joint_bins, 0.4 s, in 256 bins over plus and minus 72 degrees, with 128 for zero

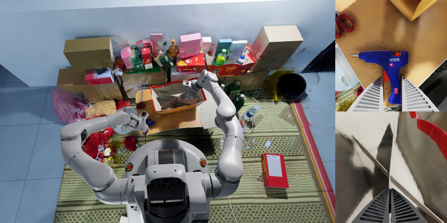R joints 23 -25 -94 -36 29 -13 62, 648 -153 88, 8 37 -92, 98 -20 1, 0. L joints -24 54 108 -110 -110 39 37, 447 141 23, 22 -14 -97, -51 -86 1, 39. Camera -18 -7 1314, 42 -2 -91, -5 -100 -1

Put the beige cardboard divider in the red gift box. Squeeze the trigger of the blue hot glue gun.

128 129 128 130 127 128 129 56 128 128 128 128 128 127 129 158
